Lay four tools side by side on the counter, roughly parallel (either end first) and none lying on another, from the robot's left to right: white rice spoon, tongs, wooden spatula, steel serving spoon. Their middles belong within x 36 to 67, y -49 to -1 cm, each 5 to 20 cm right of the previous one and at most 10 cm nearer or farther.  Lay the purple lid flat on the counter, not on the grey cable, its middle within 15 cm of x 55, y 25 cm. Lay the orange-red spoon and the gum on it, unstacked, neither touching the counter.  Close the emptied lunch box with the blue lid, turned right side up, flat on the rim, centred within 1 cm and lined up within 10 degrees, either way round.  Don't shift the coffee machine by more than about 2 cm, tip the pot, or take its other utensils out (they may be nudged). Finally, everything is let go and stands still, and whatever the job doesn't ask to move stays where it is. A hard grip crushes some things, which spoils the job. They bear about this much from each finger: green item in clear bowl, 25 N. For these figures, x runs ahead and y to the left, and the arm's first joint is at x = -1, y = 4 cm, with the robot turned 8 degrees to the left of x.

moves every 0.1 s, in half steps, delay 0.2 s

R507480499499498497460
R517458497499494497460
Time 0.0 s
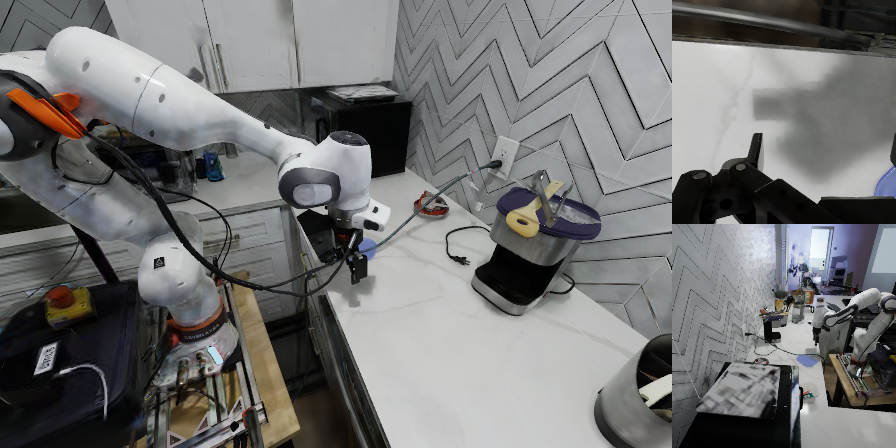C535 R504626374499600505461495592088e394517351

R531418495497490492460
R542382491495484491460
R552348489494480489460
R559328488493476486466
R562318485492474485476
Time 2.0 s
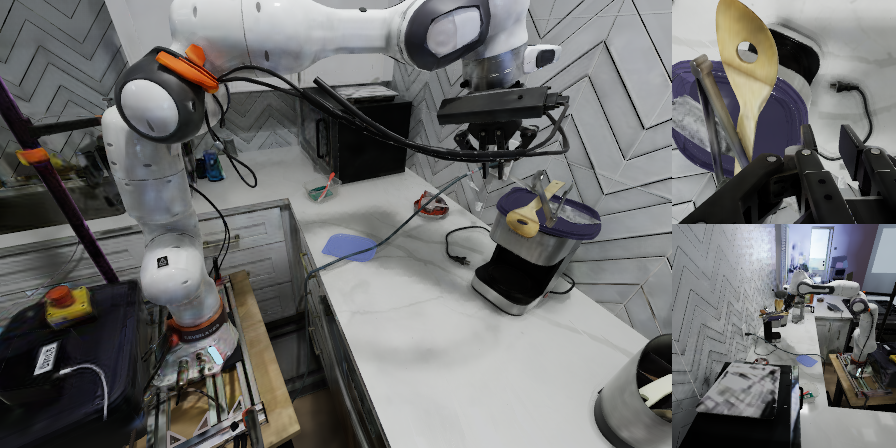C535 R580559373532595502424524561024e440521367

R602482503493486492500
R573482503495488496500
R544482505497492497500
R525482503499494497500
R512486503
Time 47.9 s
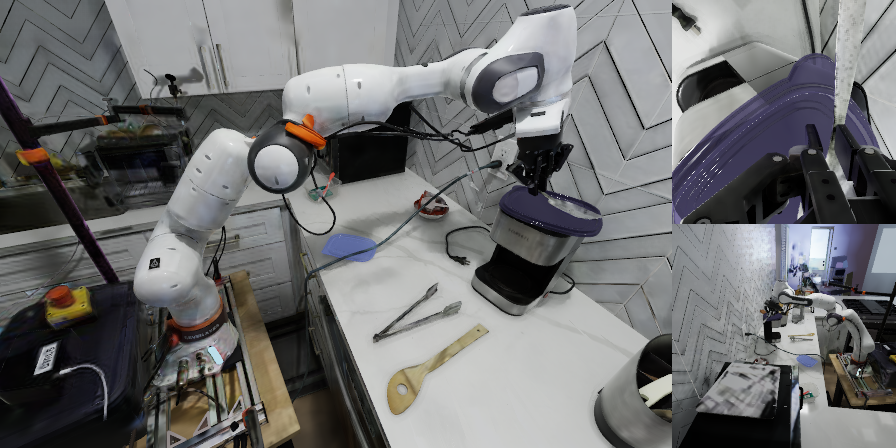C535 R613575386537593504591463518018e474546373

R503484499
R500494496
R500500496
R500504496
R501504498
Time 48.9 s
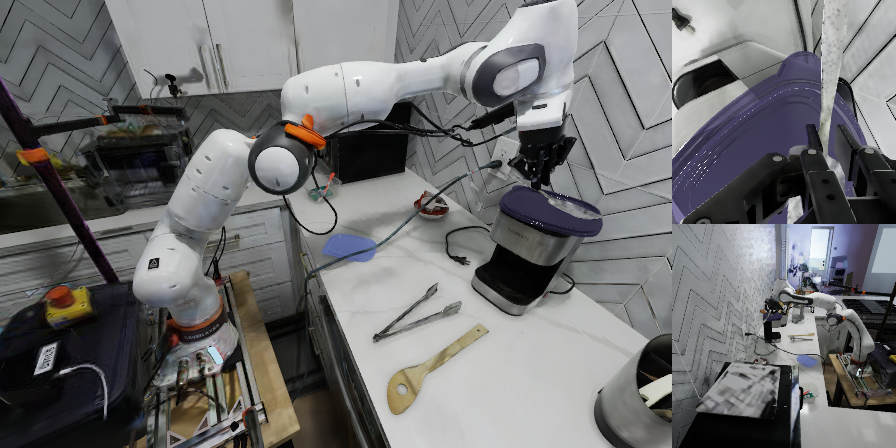C535 R614572386538592504591461518018e474547373

hold
hold
hold
R497498512502500501516
R493498525502498501516
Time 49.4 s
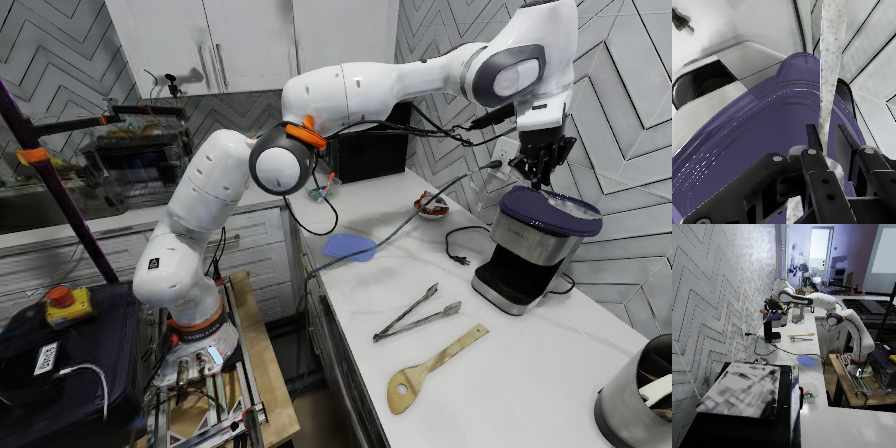C535 R614572387539592504590461518018e474547373

R489494548504498500513
R487494567504500500505
R482490582505500498500
R479488583505500498500
R482488562
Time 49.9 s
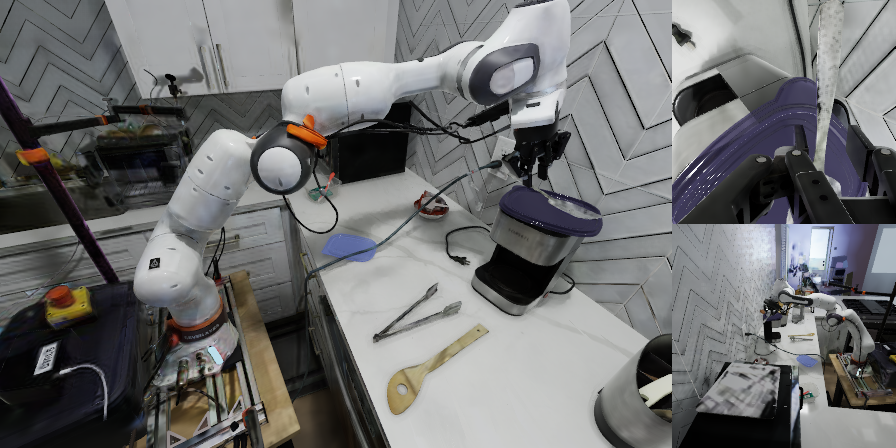C535 R613571394538592506591461517034e474547375

R488498545
R494506532505500498500
R496508522
R501516516
R506522511
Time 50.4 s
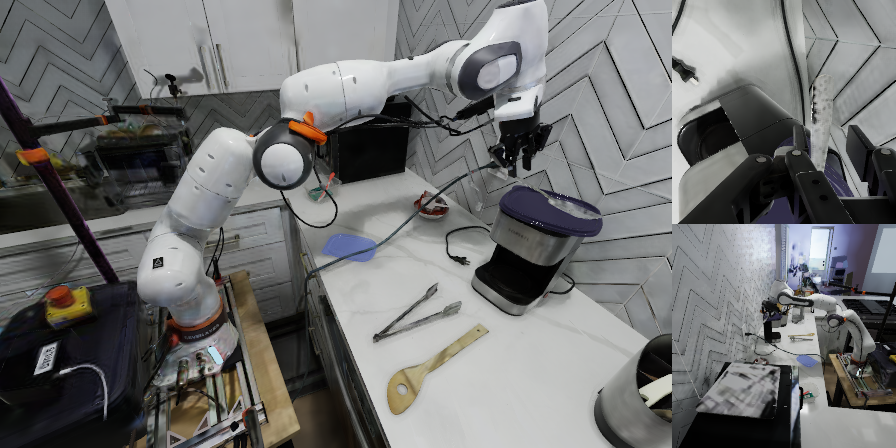C535 R611571404538592508591461517034e473547378

R508524510
R507522508
R509520509
R508520510
R507518510
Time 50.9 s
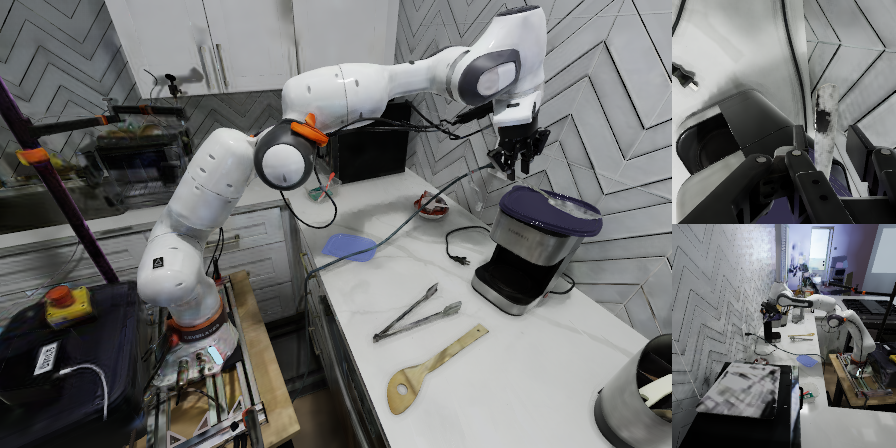C535 R612574404538592508591461517034e473547378

R507516510
R507516510
R505512509
R505508509
R503506508
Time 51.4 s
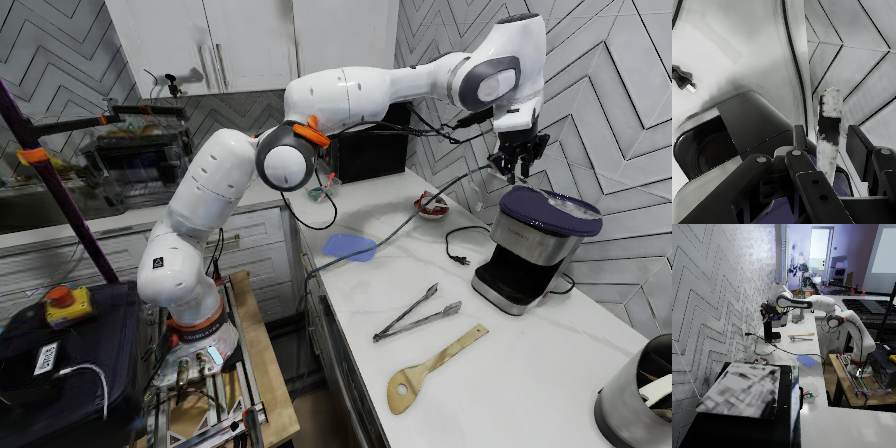C535 R613577405538592508591461517034e474548379

R503504508
R503504508
R503504508
R499504506
R496502505
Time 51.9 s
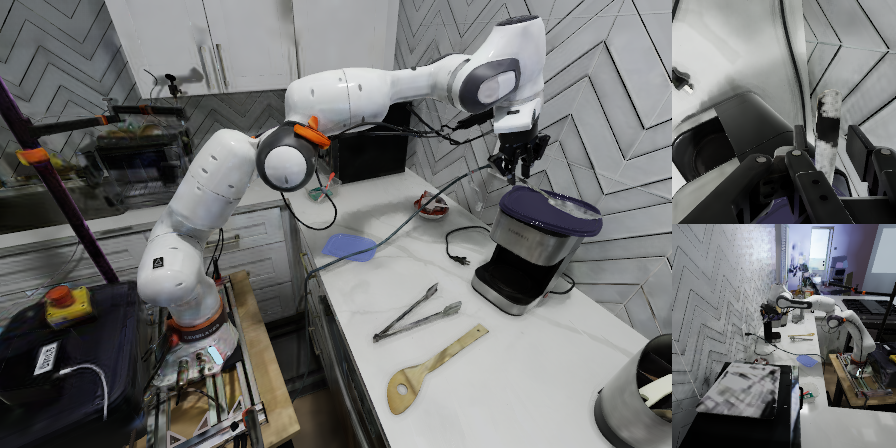C535 R614577405539592508590460517034e474548379

R492500503
R491496500
R491494500
R494496499
hold
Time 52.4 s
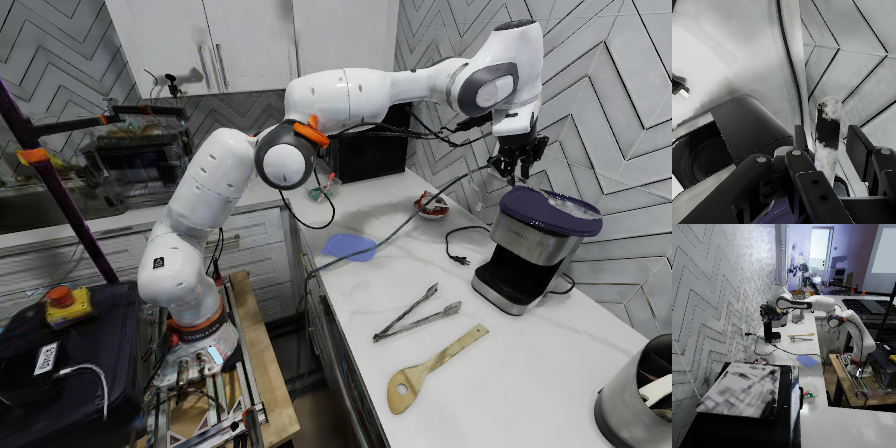C535 R614578406539591509590460516034e473547379

hold
hold
R504502500
hold
R504500500
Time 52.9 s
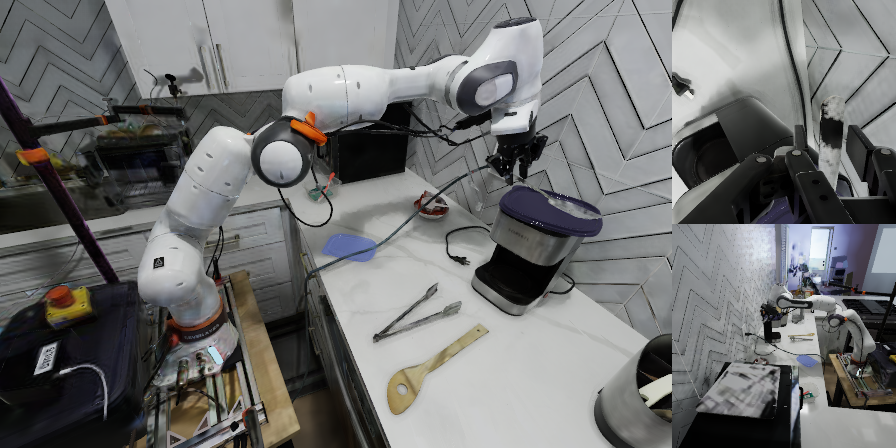C535 R613577406539592510590460516034e472546379

R504500500
R504500500
R504500500
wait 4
R506504501
R511508501
R511508501
R508506502
R506502501498500499466
R504498500498500499466
R504496500498500499469
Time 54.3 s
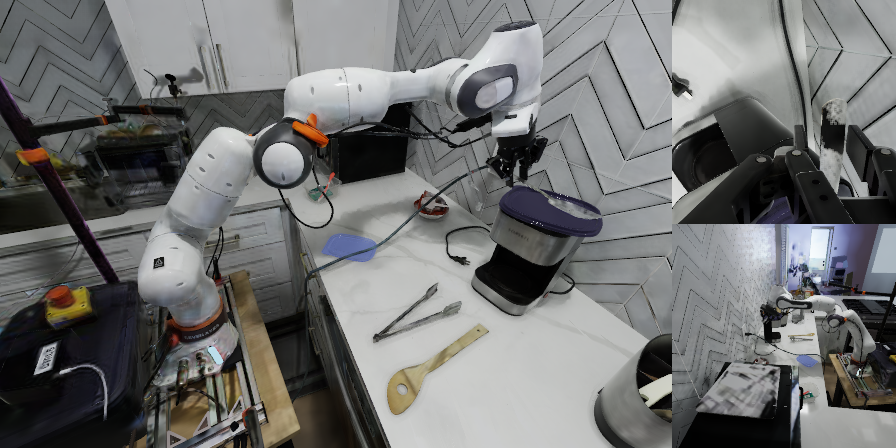C535 R614579406539592509590460516031e473547379

R504496500498500499478
R503498499500500500482
R501500498499500502483
R499500497499500502483
R497500497
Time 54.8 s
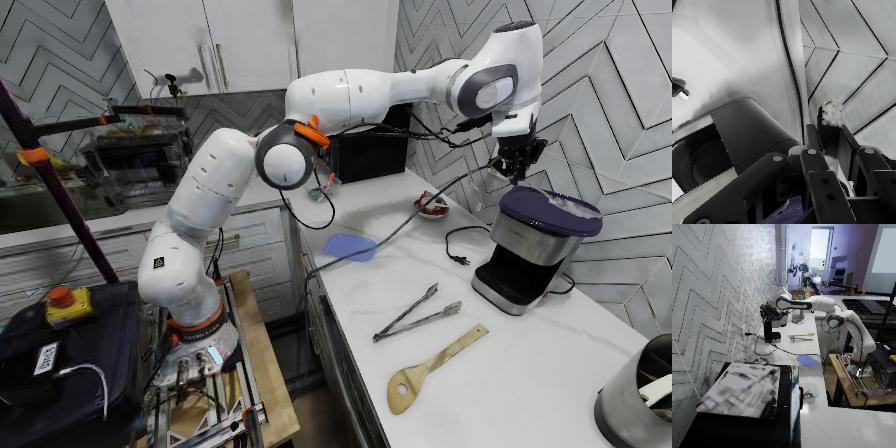C535 R615579406540591509590459516018e473548379

R495500496
R495498496
R495498496
hold
hold
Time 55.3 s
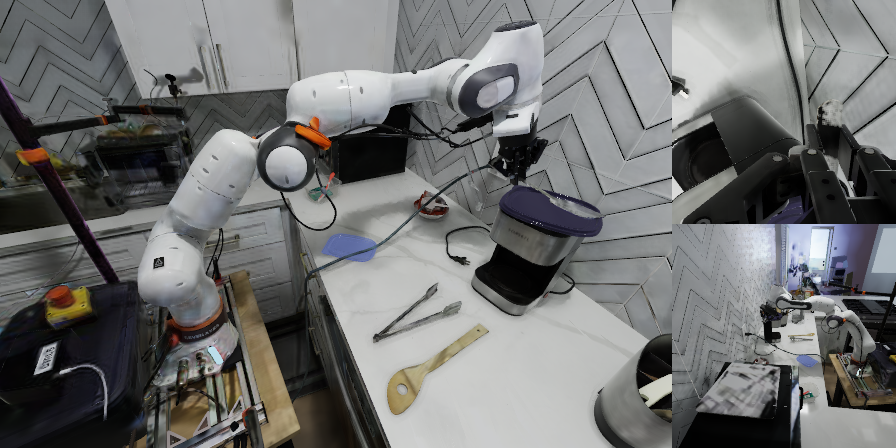C535 R614578406539592509590460516018e474549379

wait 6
R497490503
R495480502501500498490
R489454499
R482434496502500496490
R477424494e481472493
R471422491502500496490
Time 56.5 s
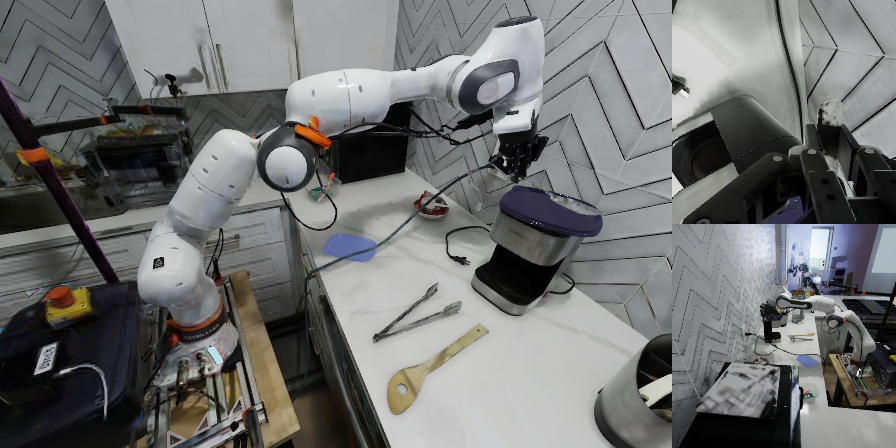C535 R614575406540591509590459517018e474548379

R473438492e476468495
R477452492
R483474494
R489488495e487484500
R494496495
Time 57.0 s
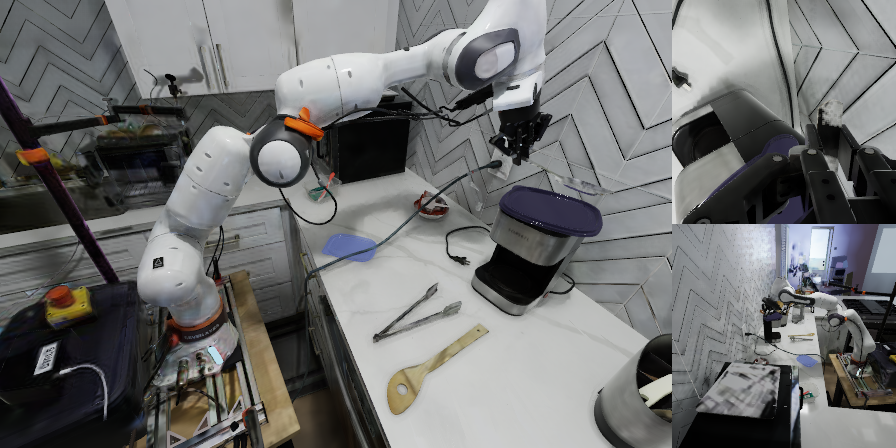C535 R610564405541590510589457516018e472545378

R495498496
R495498496
R495498496e488486501
R495496496e488486501
R495496496
R496498498e488488501
R496498500e488488501
Re490488502
hold
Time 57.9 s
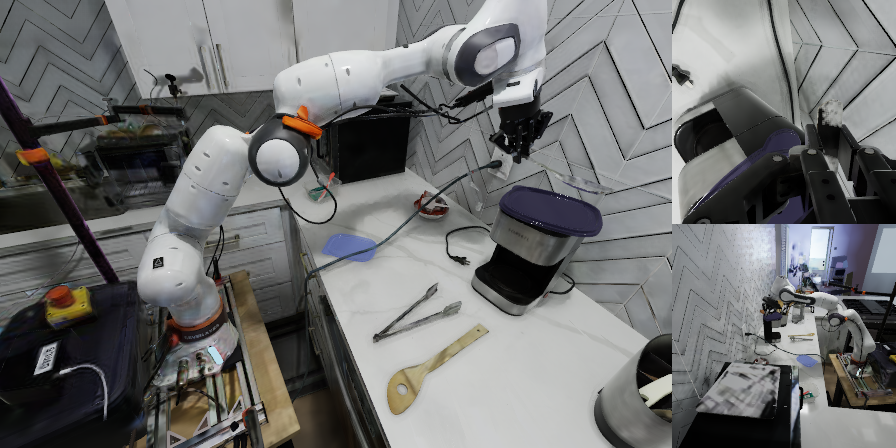C535 R610563405541591510589458516018e472545378

hold
hold
hold
hold
hold
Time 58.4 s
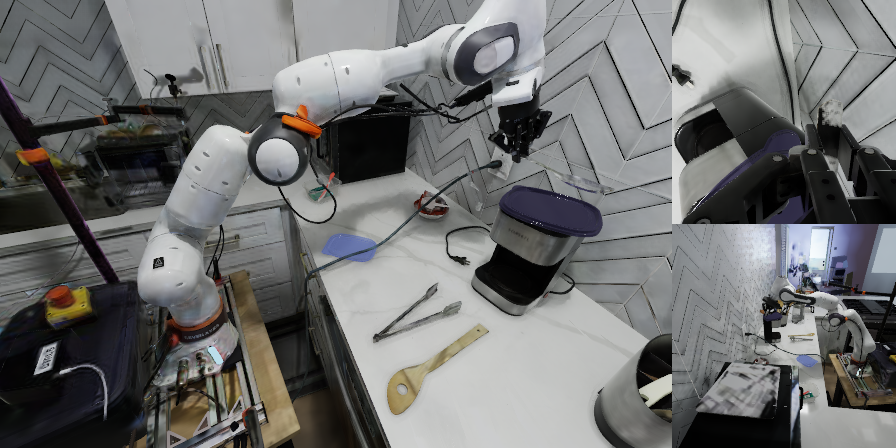C535 R610563405541591510589458516018e471545378

hold
hold
hold
hold
R495500478501506498490
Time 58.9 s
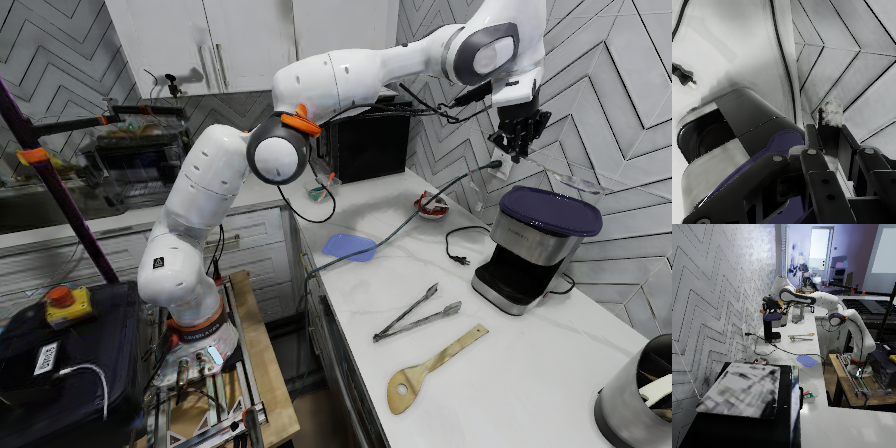C535 R609563405541591510589458516018e470543378

R488498455501510498490
R477496430501516498490
R469496415502520501490
R464496417504522502490
R461498418504524502490
R463498419504524500490
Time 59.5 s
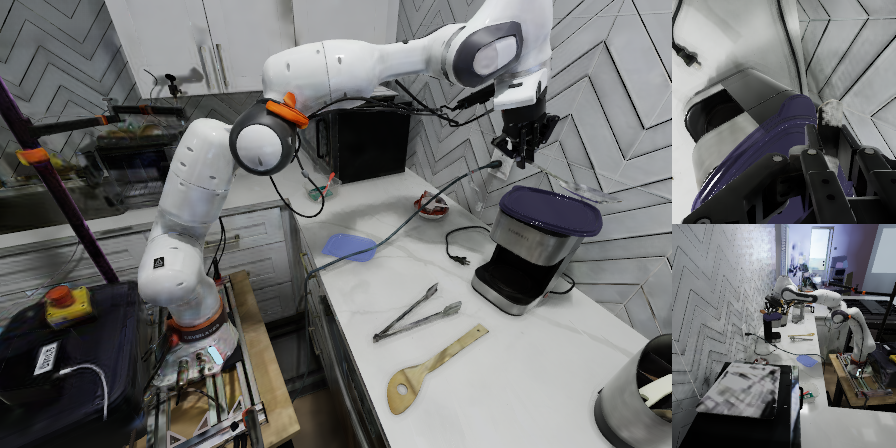C535 R607563394541591507590458511018e466538376

R464500417504524500490
R474500442503518499490
R475498440503520499490
R477496436503522497490
R476496423503524497490
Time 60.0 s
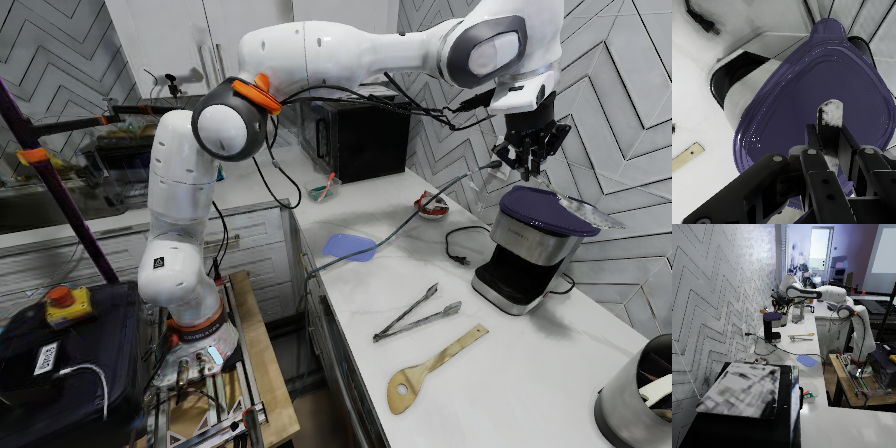C535 R599563377539592503592461498018e456529371

R484494440502518496490
R483492437502518496490
R482490434502520496490
R480490425502524496490
R488490441502520496490
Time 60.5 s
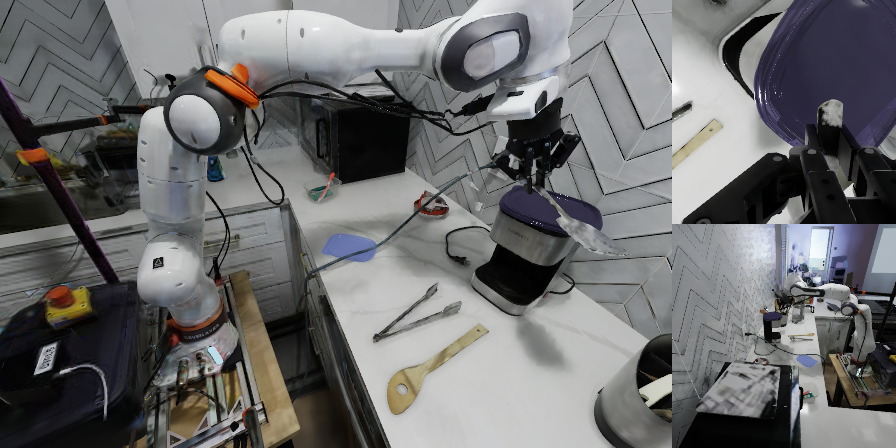C535 R594563364538593500592463488018e451526368

R487490439502520496490
R486488434502522496490
R483488422502524496490
R491488439500520496490
R490492436500520496490
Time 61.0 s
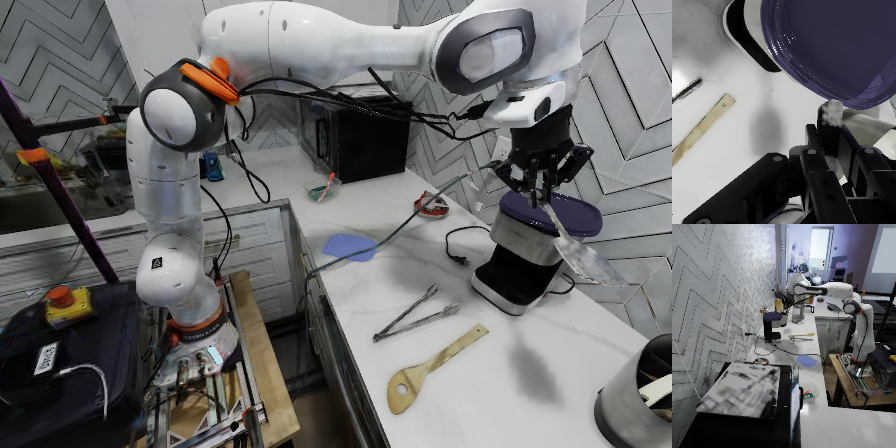C535 R588563350536593497590464476018e447523365

R489498433500522496490
R487502423499526497490
R495498440500522496490
R496508441500524496490
R496518441500526496490
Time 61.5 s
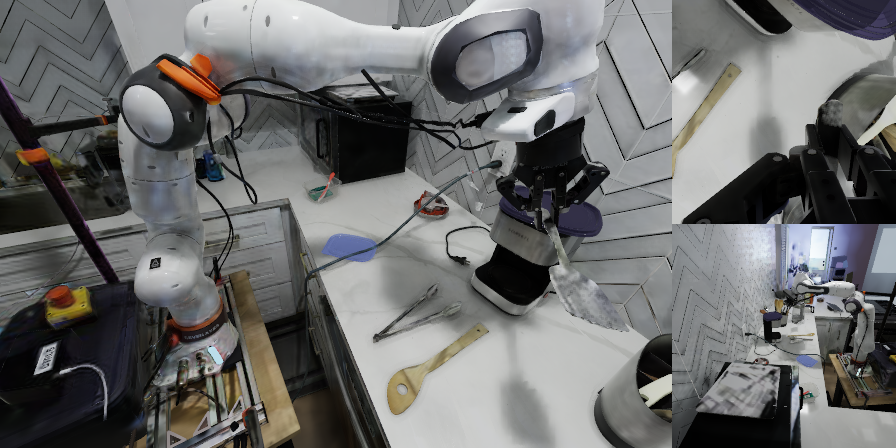C535 R583565336534594494588466465018e444522362

R494530433499530497490
R499520449500524496490
R503530455500524496490
R506540459500526496490
R506554454499528497490
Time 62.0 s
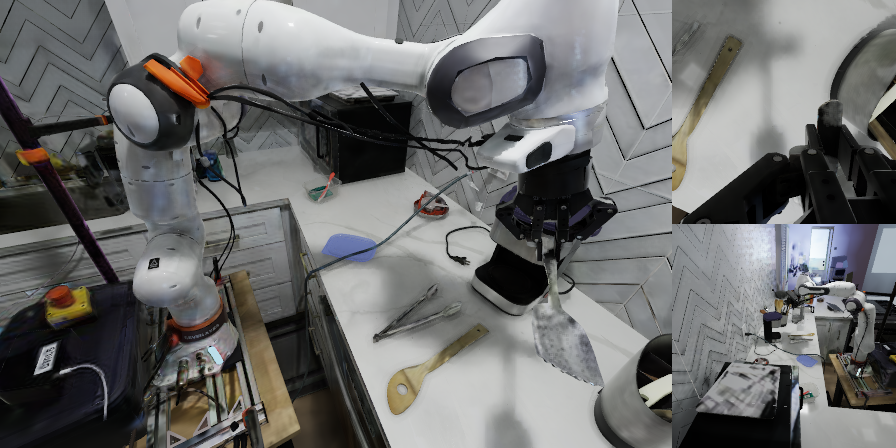C535 R579573325531595492582469453018e442521360

R508540464497522497490
R512546468498522495490
R519554473496524494490
R519566473496526494490
R521550479495522496490
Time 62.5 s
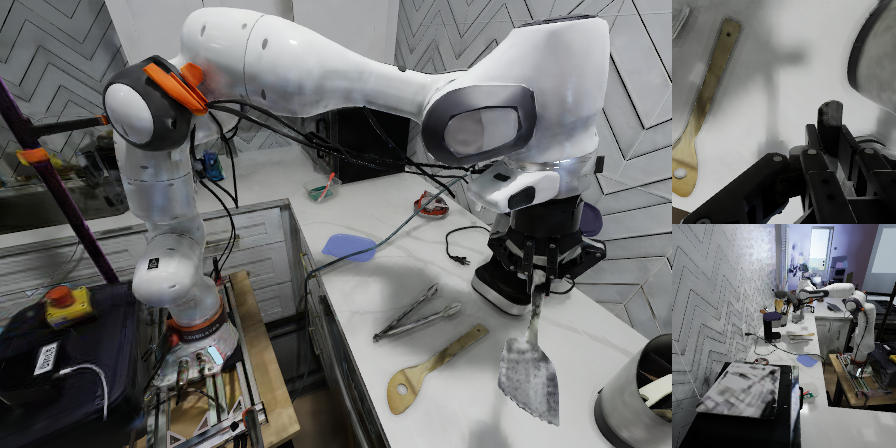C535 R576585319528595489576471442018e442521360

R524554480495522496490
R529558480495522496490
R531570477495524496490
R532552479495520496490
R534556478495520496490
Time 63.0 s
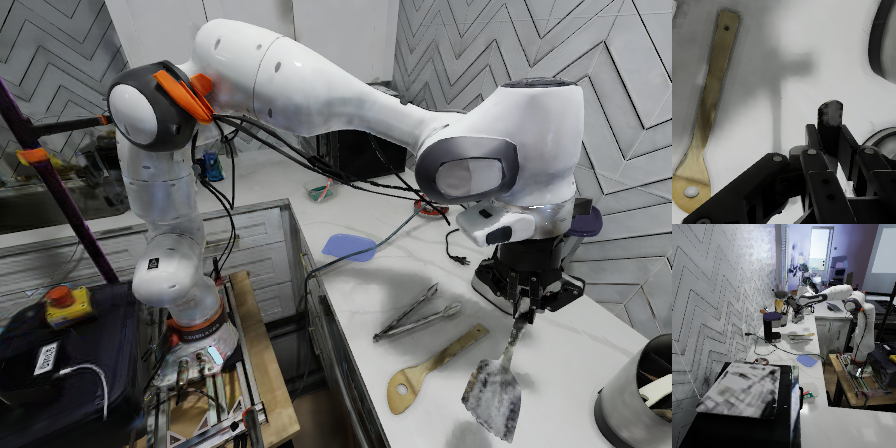C535 R574599317525596487569473433018e444522360

R534560478495522496490
R534570478495524496490
R535554481496520494490
R537558482496518494490
R537562482498518495490
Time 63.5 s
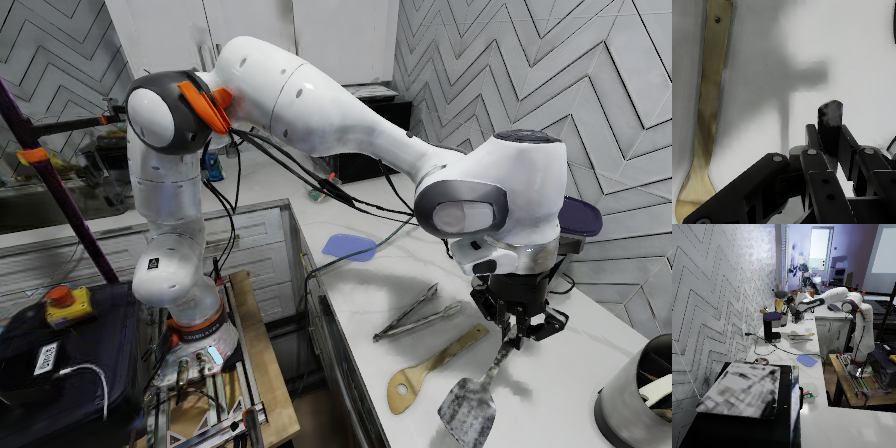C535 R574614315522596484562474426018e448524361

R536564484498518495490
R537570486499516493490
R539566487499512493490
R540558490499510493490
R540546490499508493490
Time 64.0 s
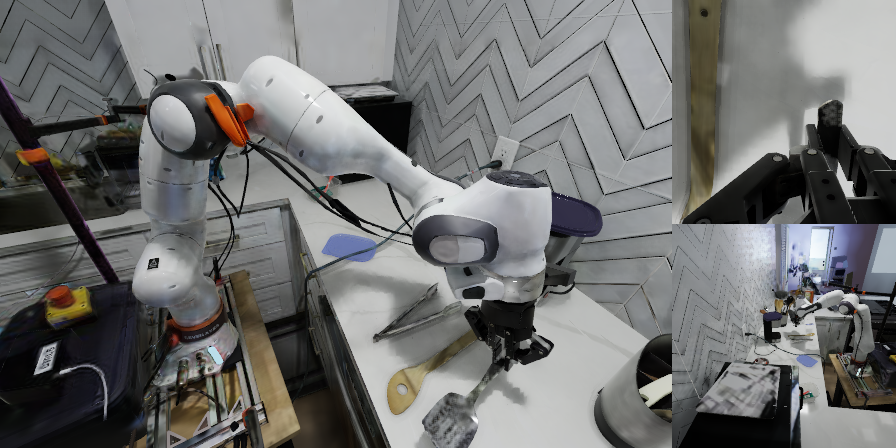C535 R573627314519597483557475422018e453527362

R542536491498506490490
R541528493500504491490
R540522494500504491490
R539510496499504493490
R539508496499504493490
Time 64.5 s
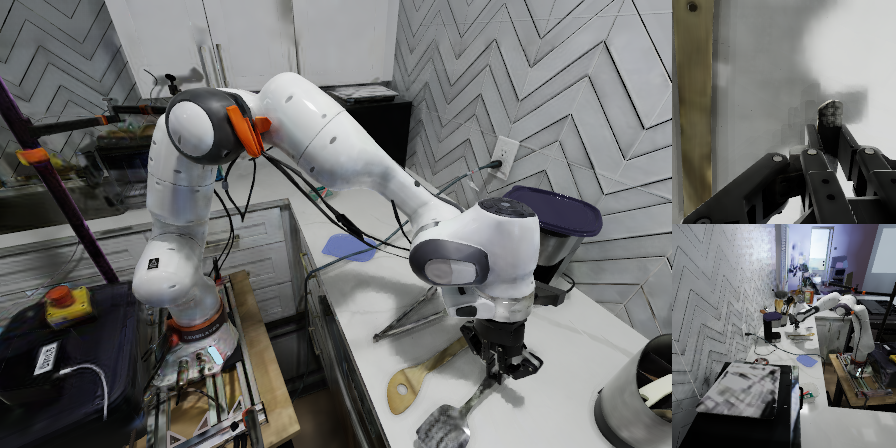C535 R573636313519597482555474421018e457529363

R539508496500502491490
R541512497500504491490
R539510496500502491490
R539510496499502493490
R539508496499502493490
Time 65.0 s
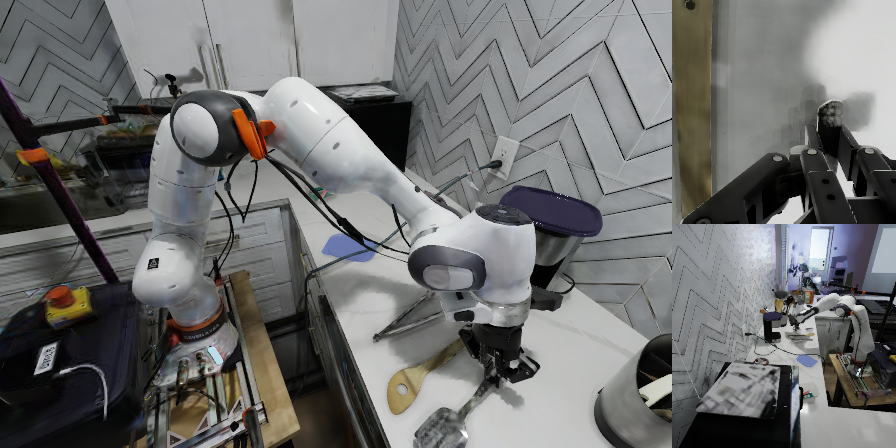C535 R573639313519596482555474421018e458530363

R539504496501502494514
R542502495502502492511
R542498495500502491511
R542498495500502491500
R539498496499502493500
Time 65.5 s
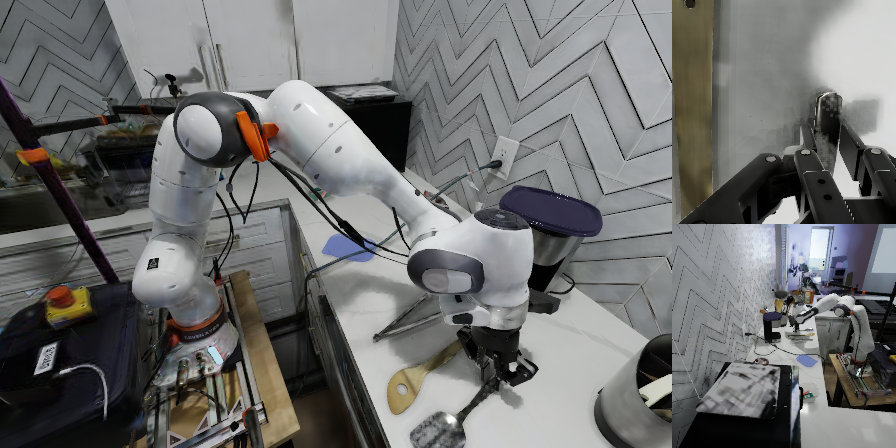C535 R573640313519596482555474421029e459531364

R539498496499502493500
R535498496
R529498494
R520500494
R512500497
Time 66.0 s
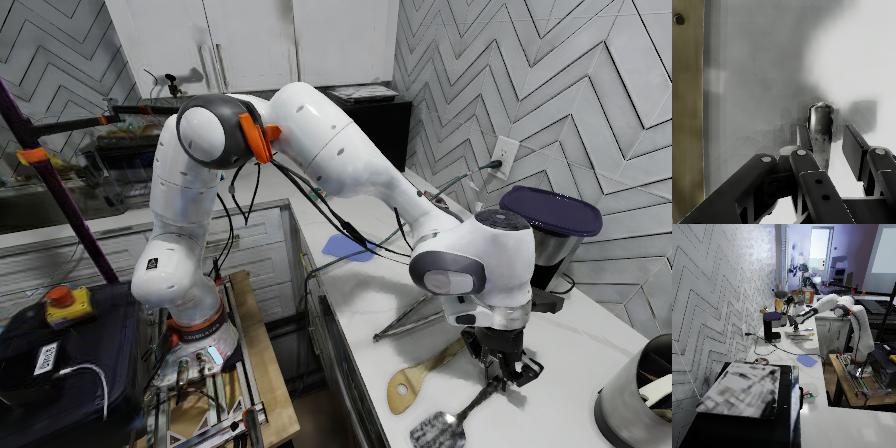C535 R577640313522596482554472421029e460532363

R504500500
hold
R495500502
R495500502
R495500502
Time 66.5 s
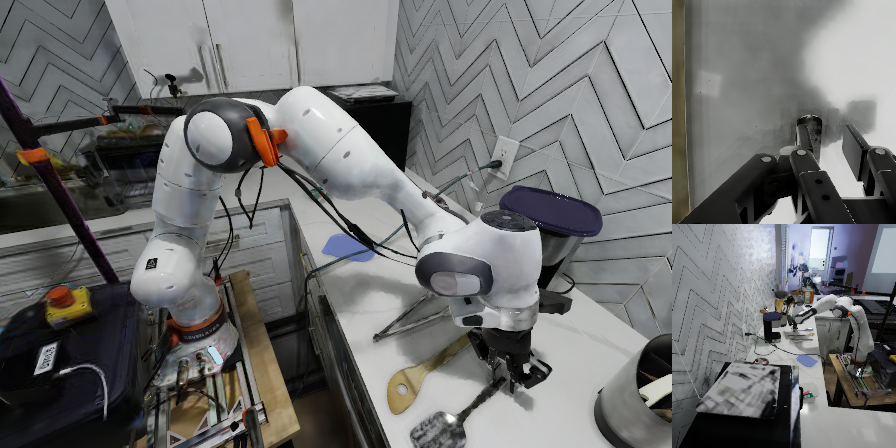C535 R579640312523596481553471420029e462533363

R495500502
R495500502
R495500502
R495500502
R495500502
R495500502
R495500502
R495500502
R495500502
R495500502
R495500502
R495500502
R495500502
R495500502
R495498502
R496498500
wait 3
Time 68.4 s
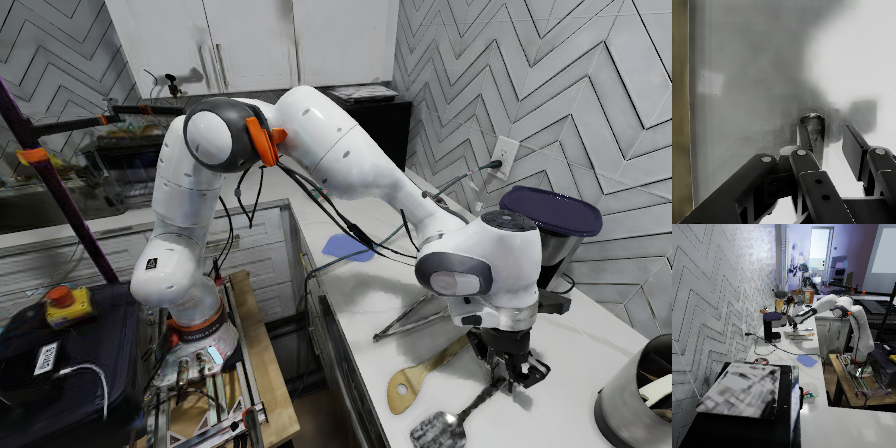C535 R578640312522596481553472420029e462533363

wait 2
R503498499
R499480502
R496464505
R493428510501502498500
R490396513503502497500
R516362508510510492500
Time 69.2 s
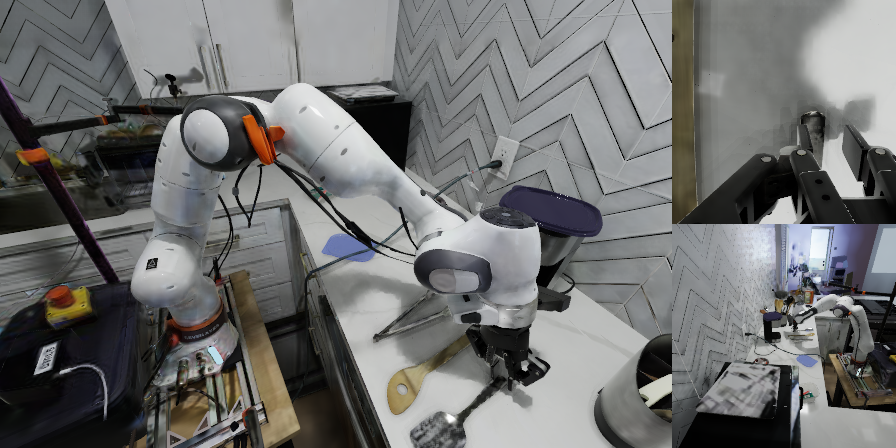C535 R578637313522596481553472420029e459531363

R542340500515514487500
R571330489519520482500
R593334486523522480500
R623358473526526477500
R647382464526526477500
